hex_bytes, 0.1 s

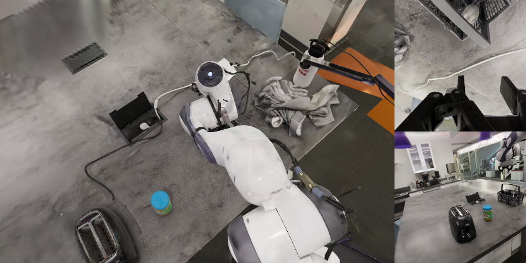R 45 890 642, 5 88 47, -100 2 8, 49. Camera 1219, -1 89 46, 100 1 0

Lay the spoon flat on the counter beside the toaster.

80482A8068457978CA719
